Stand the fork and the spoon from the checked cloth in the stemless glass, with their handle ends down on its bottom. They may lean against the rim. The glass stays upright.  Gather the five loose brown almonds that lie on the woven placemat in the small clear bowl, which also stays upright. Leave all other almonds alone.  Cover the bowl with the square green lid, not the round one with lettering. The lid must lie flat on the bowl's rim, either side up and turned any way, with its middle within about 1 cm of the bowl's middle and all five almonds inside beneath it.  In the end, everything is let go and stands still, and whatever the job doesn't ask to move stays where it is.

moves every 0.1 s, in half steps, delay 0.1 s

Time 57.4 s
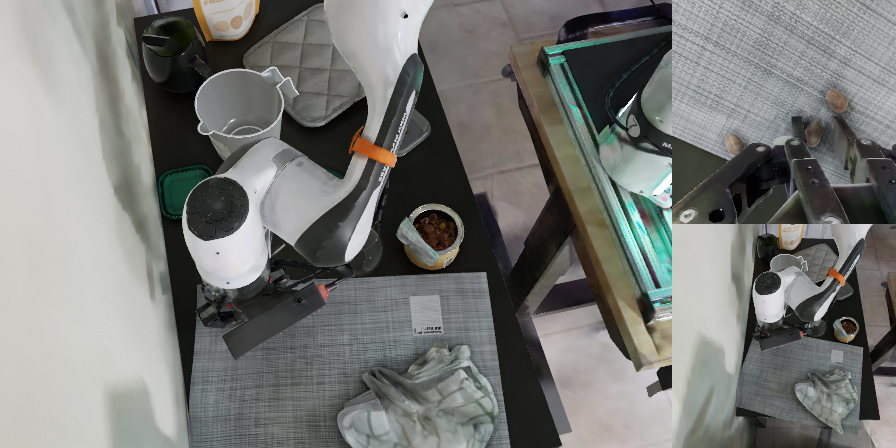C564 R468760332498600500415498447027e547644408

R502504508
R501502506
R498502503
hold
hold
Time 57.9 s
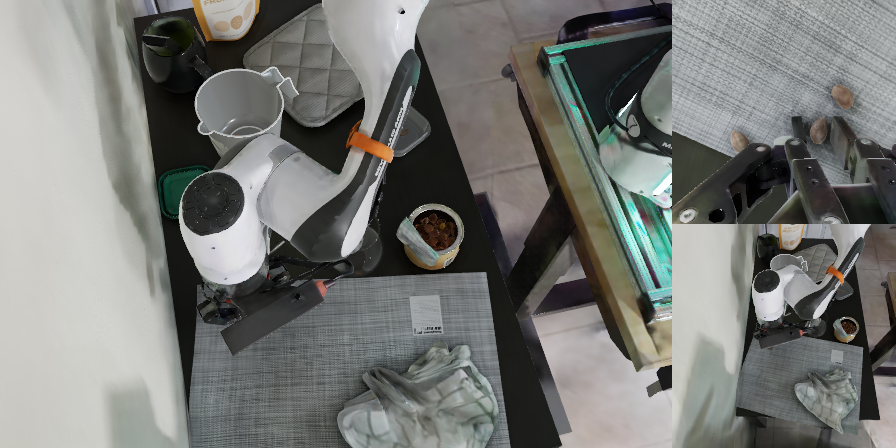C564 R468761334500600500414500448027e547646410

hold
hold
hold
hold
R501502498500498500473
R501502498500498500473
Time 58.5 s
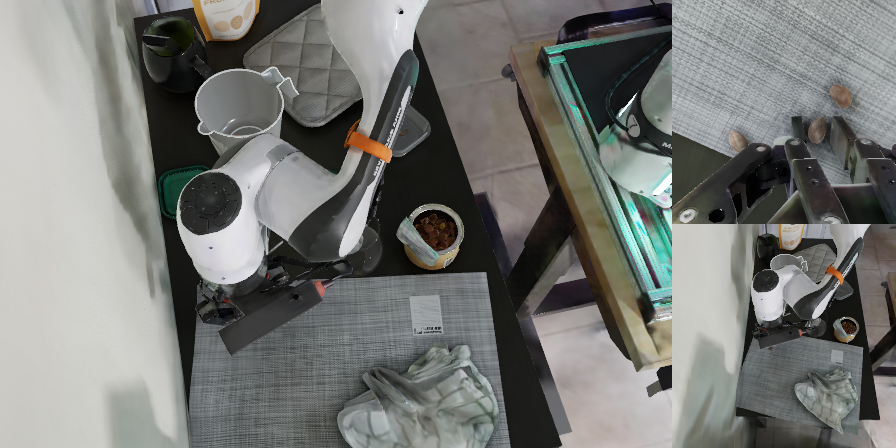C564 R468761333500600500414500449025e547647410

R501502498500498500477
R503502499501498498487
R502496501501498498488
R501490503501498498488
R497472508e504496515
R493452514e508488520
R487430530
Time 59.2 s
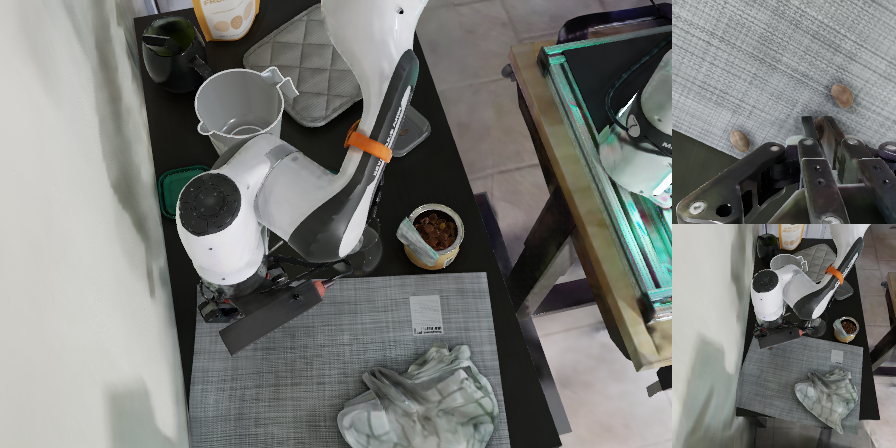C564 R468760334501600500414501448012e547647411

R481414545
R490412574
R501412596
R534422619
R563434637
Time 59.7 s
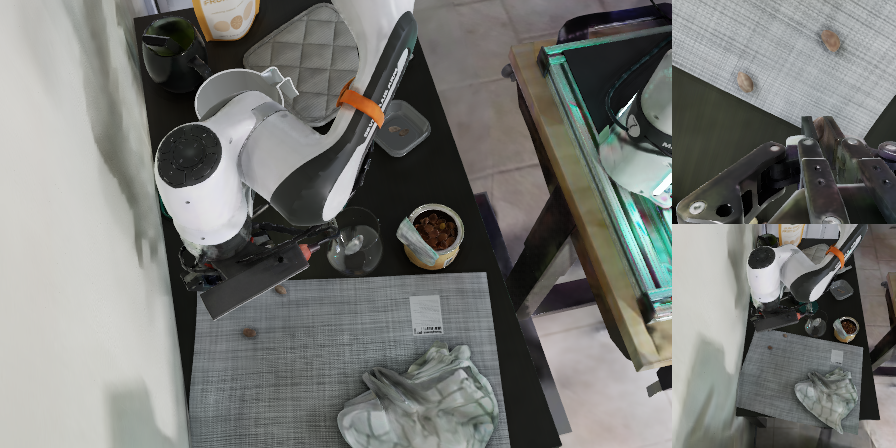C564 R464748343500600499414500449012e550643418

R595450651
R616464659
R631476659
R640484656
R645490652
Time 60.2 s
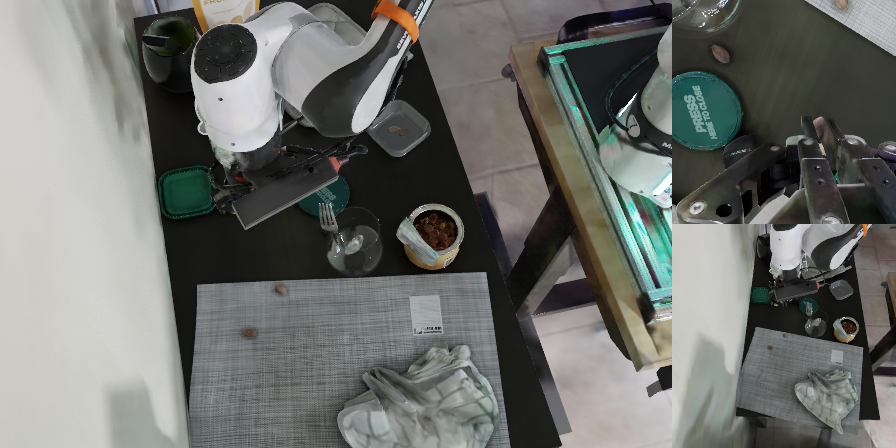C564 R475740370501600499414500449012e564631437

R649494650
R651498644
R653502641
R652508625
R650514609
